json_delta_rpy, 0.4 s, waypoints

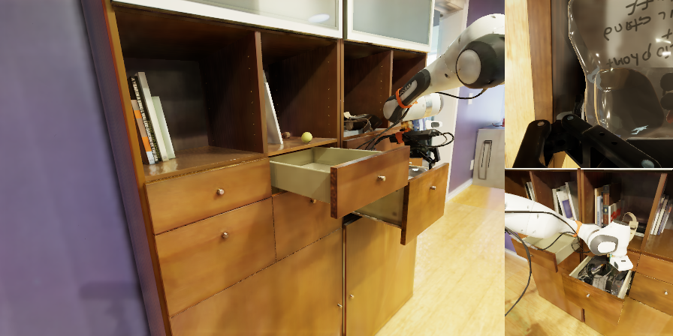R 605 -379 181, -11 -5 -99, 95 28 -12, 88. Camera -10 614 474, 90 -39 -22, -41 -91 -8

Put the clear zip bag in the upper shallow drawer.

{"arm": {"position": {"x": 0.0, "y": -1.4, "z": -1.1}, "rotation": {"roll": -0.7, "pitch": 0.0, "yaw": -0.5}, "grip": 0.49}}
